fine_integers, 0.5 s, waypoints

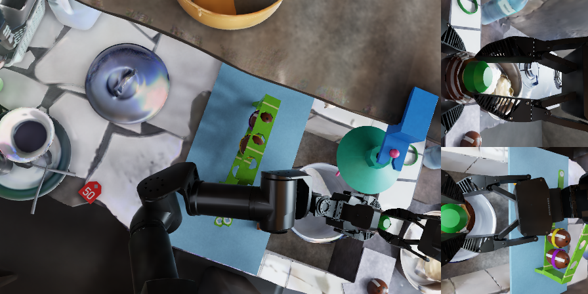R 339 -207 430, 7 62 -79, 100 -5 5, 36. L 341 -198 383, 10 -88 -47, -99 -7 -9, 60. Camera 217 299 1380, 16 -7 -98, 33 -94 12
33936,-20698,42953,-18867,-18318,-7049,3551,34093,-19776,38288,16068,-15767,10503,5972

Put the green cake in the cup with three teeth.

33980,-20752,42657,-18890,-18248,-7053,5051,34178,-19705,38232,16064,-15762,10510,1870
